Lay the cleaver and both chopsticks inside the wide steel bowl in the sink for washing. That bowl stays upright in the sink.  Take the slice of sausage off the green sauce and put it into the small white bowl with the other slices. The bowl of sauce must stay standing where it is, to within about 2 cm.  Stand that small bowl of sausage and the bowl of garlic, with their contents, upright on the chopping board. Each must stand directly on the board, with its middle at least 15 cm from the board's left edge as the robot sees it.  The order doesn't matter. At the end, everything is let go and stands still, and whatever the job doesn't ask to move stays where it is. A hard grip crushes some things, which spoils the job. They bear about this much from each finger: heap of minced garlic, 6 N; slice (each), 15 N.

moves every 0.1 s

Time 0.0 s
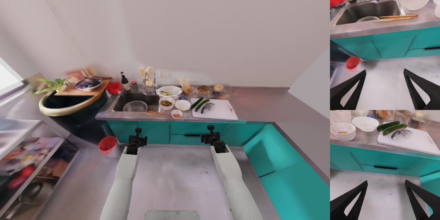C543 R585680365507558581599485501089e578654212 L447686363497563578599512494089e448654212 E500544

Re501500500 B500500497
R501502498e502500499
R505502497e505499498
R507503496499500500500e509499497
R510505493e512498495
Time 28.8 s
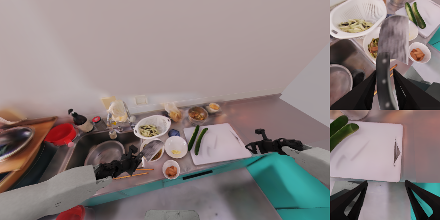C543 R650664332490586549598500520089e668582203 L460663313544572554581494442039e358574226 E500544

L465503491
L460504488
L463504493499499503490
L464504494
L463502492
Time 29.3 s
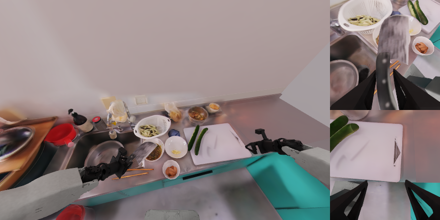C543 R650664332490586549598500520089e668582203 L447663310545572553580493441039e355562221 E500544

L459503490
L463504493499499503490
L463505495499499503490
L463504496499499501490
L459506494
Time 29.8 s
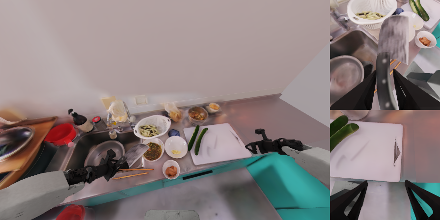C543 R650664332490586549598500520089e668582203 L432664307546572552579492440039e354552218 E500544

L464505495498498502490
L463506497498497502490
L463506498498497501490
L458509498498497501490
L465507498498497502490
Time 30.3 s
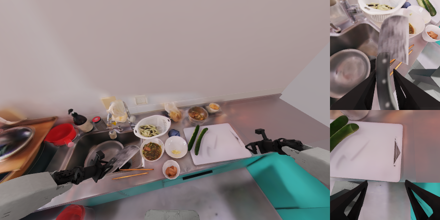C543 R650664332490586549598500520089e668582203 L416667306544574551581492442039e354547216 E500544

L465508501498497502490
L464509503498497500490
L459511504498496500490
L466510503498496502490
L470511503497497501490
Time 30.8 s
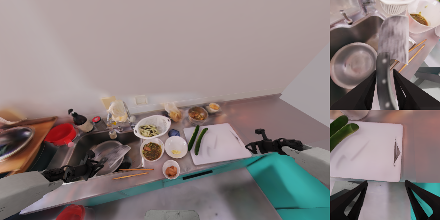C543 R650664332490586549598500520089e668582203 L401671308541576550583491445039e354547216 E500544

L469513505497496500490
L461515509497495501490
L469511507498496501490
L472510507497496500490
L470512510497495499490
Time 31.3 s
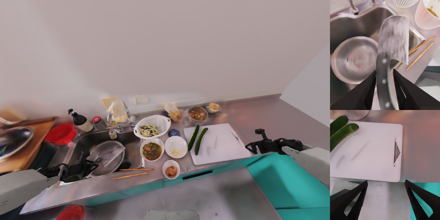C543 R650664332490586549598500520089e668582203 L388677311540579547585487449039e354551217 E500544

L462515513497494500490
L471511509498496501490
L475510508498496500490
L477509508498497499490
L471509509498495500490
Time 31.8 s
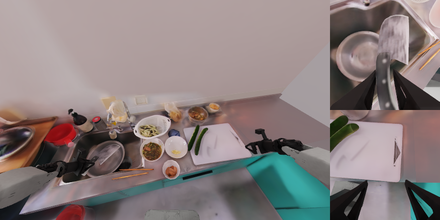C543 R650664332490586549598500520089e668582203 L376684316538580546588485454039e354557219 E500544

L475508507498496501490
L481506505498497500490
L486503504
L488501504
L487501503499498500490
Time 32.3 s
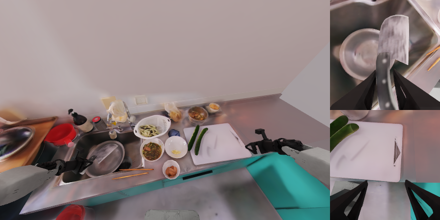C543 R650664332490586549598500520089e668582203 L371687318537581545588484456039e355561221 E500544

L487502503
L487502503500497501490
L488502502
L487502502499497500490
L490501502
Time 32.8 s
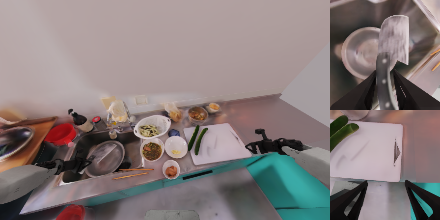C543 R650664332490586549598500520089e668582203 L368688319536582545589484458039e355563222 E500544

L492499502
L493497501
L494497501
L495498500
L495499499
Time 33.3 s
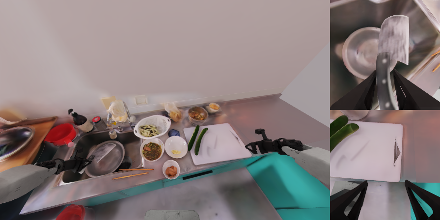C543 R650664332490586549598500520089e668582203 L367688320536582545590483459039e355564222 E500544

L496499499
L498499500
hold
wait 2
L497509504
L493518509500498500490
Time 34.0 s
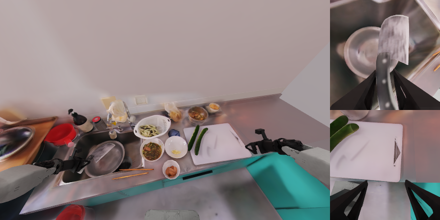C543 R650664332490586549598500520089e668582203 L364689320535582545590484460039e356565222 E500544

L490528514499497501490
L495534516499497500490
L498533516499497499490
L497533516499497499490
L495534517500497499490
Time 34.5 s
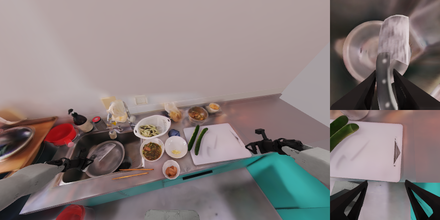C543 R650664332490586549598500520089e668582203 L360703326533583545592483465039e360580228 E500544

L491533518500496500490
L497521512
L500522512500499500490
L496527514499498500490
L490533517499496501490
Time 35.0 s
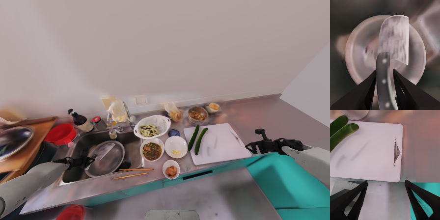C543 R650664332490586549598500520089e668582203 L352717333528584547594485471039e367595235 E500544

L500524511
L507523507
L506523504
L497523504
L500519503
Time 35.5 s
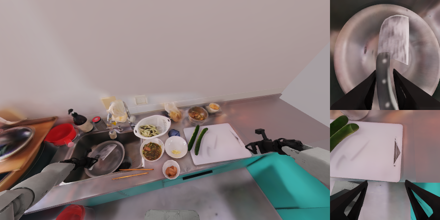C543 R650664332490586549598500520089e668582203 L353728336528584546595484472039e376606242 E500544

L504516504
L504511504500500500490
L505509503
L502508501
L501509501
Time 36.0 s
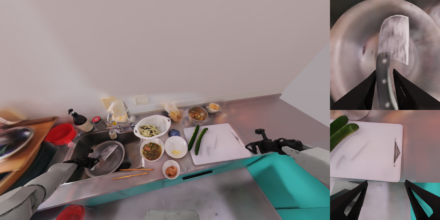C543 R650664332490586549598500520089e668582203 L353732337528584547595484472039e381611246 E500544

L503509500
L505509501
L505508501
L503506502500500500520
L504503501500500499520
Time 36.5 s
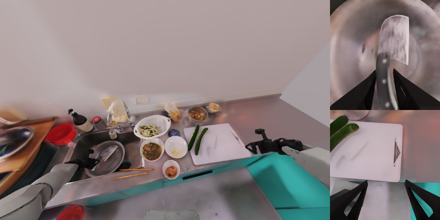C543 R650664332490586549598500520089e668582203 L353735337528584547595484472047e385614248 E500544

L504502501500500500518
L503504498
L502505495
L502506495
L501504497
L502503498
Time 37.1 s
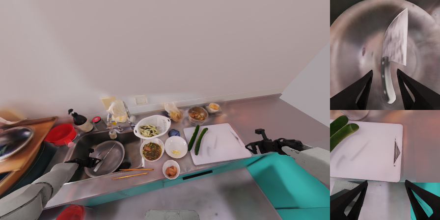C543 R650664332490586549598500520089e668582203 L353734339528583548595483473057e385614248 E500544

L501502498
L500502498
L500501498
hold
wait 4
L507492496500503500500
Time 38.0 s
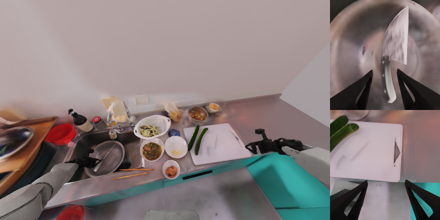C543 R650664332490586549598500520089e668582203 L354734338528583548595484472057e383613247 E500544

L513484491500507500500
L515474485499510501495
L503475485499507503495
L506470484499508503500
L507478489499506502500
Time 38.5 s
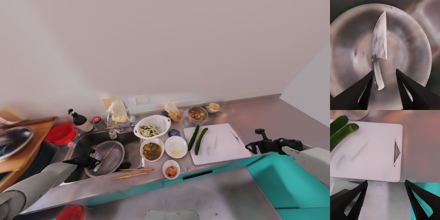C543 R650664332490586549598500520089e668582203 L362724332533585542590485459052e371600238 E500544

L518474486499509501495
L511480489500507502495
L521471484499511501500
L521462480499513503500
L527453476499516503500
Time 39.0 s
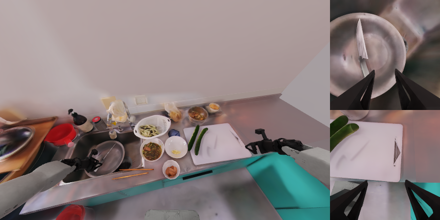C543 R650664332490586549598500520089e668582203 L374711323538586533581486443047e362585232 E500544

L528455478500516504492
L532458480500516504492
L534468484500514503494
L532477489501512503500
L532483490501512502500
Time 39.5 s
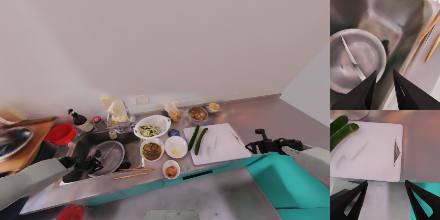C543 R650664332490586549598500520089e668582203 L388696315539589524566491425038e357570226 E500544

L520489493500508501500
L521491495500507501500
L525492494500509503500
L534490493501511502500
L525492497501507500500
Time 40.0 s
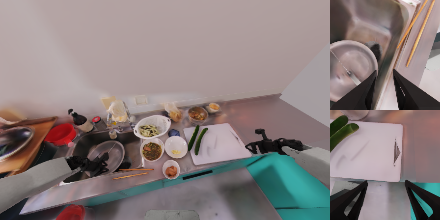C543 R650664332490586549598500520089e668582203 L404692309541590516551492414038e356568225 E500544

L524496497501507501500
L528499496501509503500
L538499495501511502500
L530498499501508500500
L528499499501507500500
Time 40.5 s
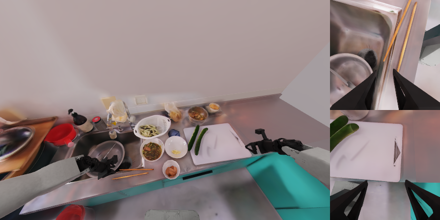C543 R650664332490586549598500520089e668582203 L416691306540591512539495408038e357570226 E500544

L530500497501509501500
L537500495501511501500
L529499498501507500500
L528499499501507500500
L524499498501507501500
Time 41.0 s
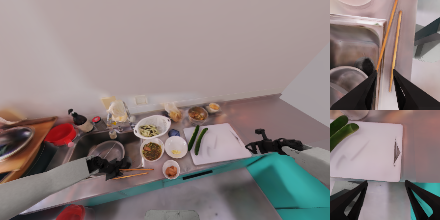C543 R650664332490586549598500520089e668582203 L429692303538592508525498403038e359575229 E500544

L523499499501507501500
L522499499501505500500
L519499499501505500500
L512499500500503500500
L509499501500502500500
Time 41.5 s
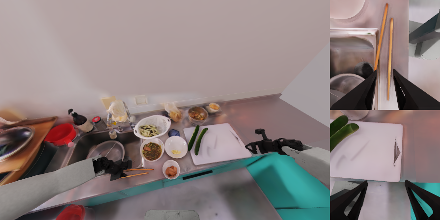C543 R650664332490586549598500520089e668582203 L437692302538592506518499402038e360578231 E500544

L508499501501502500500
L509499500501503500500
L510499500
L510499501500502500500
L510498501500503500500
